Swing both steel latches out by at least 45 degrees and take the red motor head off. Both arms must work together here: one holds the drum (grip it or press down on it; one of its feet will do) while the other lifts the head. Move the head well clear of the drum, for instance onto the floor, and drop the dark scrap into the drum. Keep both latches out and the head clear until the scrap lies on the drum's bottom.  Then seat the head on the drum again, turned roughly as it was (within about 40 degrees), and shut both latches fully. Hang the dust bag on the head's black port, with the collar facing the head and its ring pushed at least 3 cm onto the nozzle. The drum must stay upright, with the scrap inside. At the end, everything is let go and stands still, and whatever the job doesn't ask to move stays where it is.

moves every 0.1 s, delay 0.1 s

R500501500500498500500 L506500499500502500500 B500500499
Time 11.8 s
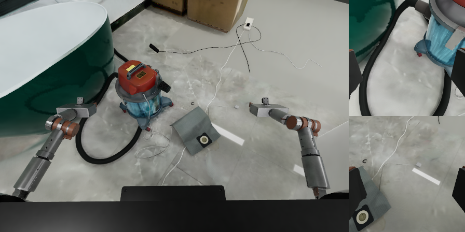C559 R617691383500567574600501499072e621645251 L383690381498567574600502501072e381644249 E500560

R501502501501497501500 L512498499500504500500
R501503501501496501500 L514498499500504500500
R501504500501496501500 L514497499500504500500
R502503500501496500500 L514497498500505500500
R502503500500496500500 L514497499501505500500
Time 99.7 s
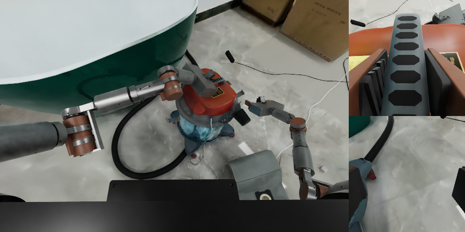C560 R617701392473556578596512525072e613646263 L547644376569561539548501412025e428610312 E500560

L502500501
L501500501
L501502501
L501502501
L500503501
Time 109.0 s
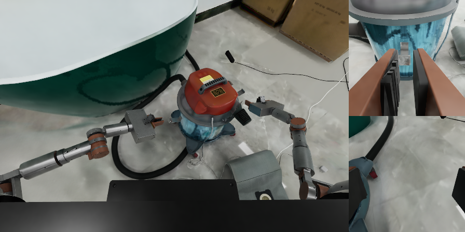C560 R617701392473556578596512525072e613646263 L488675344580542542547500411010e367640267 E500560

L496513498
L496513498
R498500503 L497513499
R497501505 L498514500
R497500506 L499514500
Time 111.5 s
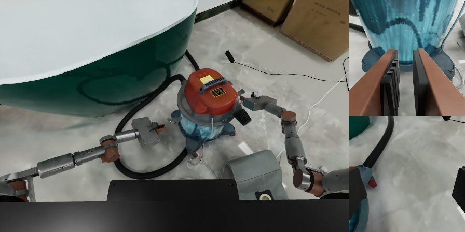C560 R611703402473556579596512524072e610643272 L490697346580543543547500412010e374642269 E500560

R498500502 L503499502
R499500502 L502500502
R499500502 L502500501
R499500502 L503500501
R499500502 L503499501
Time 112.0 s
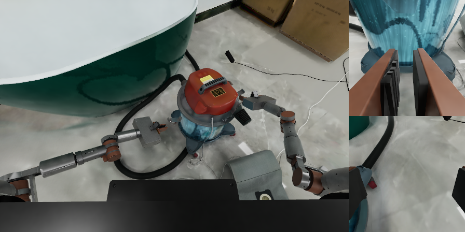C560 R611704403473556578596512524072e610643273 L492697347580543543547500412010e375642269 E500560

R499500502 L503500501
R499499502 L503500502
R499499502 L502499501
hold
hold
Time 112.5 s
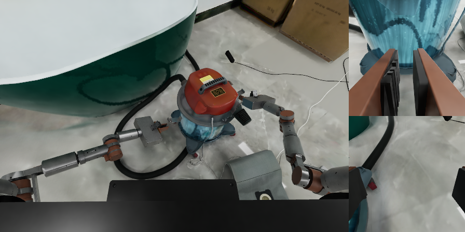C560 R610704404473556579596512524072e610643275 L493697348580543543547500412010e377642270 E500560

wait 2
R499487502502494500500 L502490501
R499474504503489501500 L504481503
R497470503503488501500 L507479504
R493471501503489501500 L508480504
R489476499502490501500 L511482505
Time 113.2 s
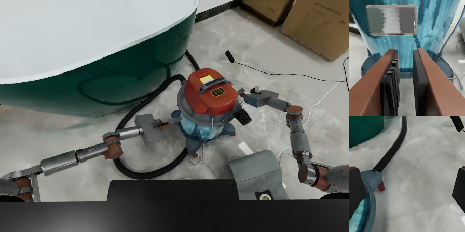C560 R608695404461553575591512539072e616642276 L495691348580543542547500412010e377642271 E500560

R487480498502490501500 L513483507
R489487498502493501500 L510488506
R493493498501496501500 L507493504
R494495498500497500500 L505496503
R495496499501497500500 L505495502
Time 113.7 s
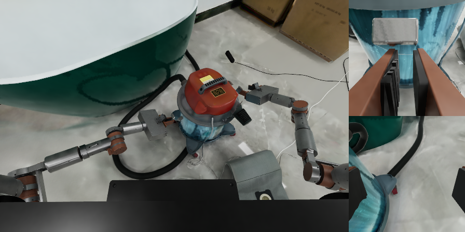C560 R602687403450550571585513551072e619641277 L500685351580543542547500412010e381642273 E500560

R495496499 L504496502
R496496499500498501500 L504497502
R496497499 L504497502
R498498499 L502497501
R498499499500499500500 L502498501
